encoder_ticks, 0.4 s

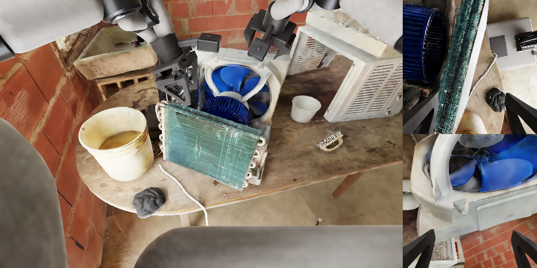R joints -61 34 -34 -87 -42 -28 -79, 655 -117 366, 48 3 -88, 43 86 26, 80. L joints -68 58 -49 -117 18 36 -82, 462 94 346, -11 -37 -92, -98 18 4, 70. Torso joints 664. Base. Camera 60 59 612, 70 2 -71, 0 -100 -2
1353,2430,1659,1053,1565,1727,1151,80,1279,2710,1486,717,2255,2453,1119,70,664,0,0,2048

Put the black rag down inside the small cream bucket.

1353,2430,1659,1053,1565,1727,1151,81,1278,2719,1484,707,2257,2471,1123,90,664,0,0,2048
